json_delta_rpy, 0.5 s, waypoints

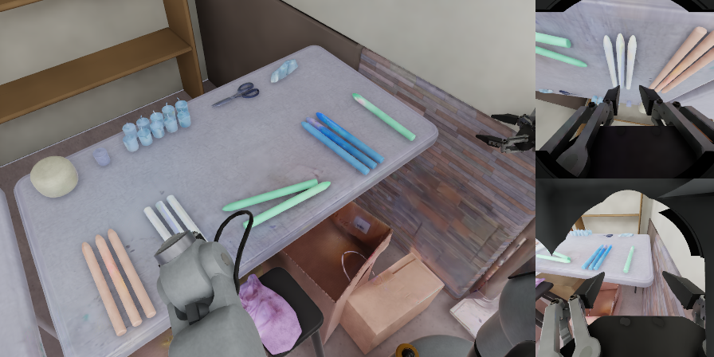R 416 -336 145, 93 25 -27, 26 -97 -2, 98. L 537 475 129, 63 -2 -78, -12 98 -13, 36. Camera 125 513 834, 52 -33 -79, -54 -84 -1

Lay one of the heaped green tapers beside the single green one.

{"left": {"position": {"x": -13.5, "y": -3.0, "z": -10.5}, "rotation": {"roll": 0.8, "pitch": 0.1, "yaw": 0.3}, "grip": 0.37}}
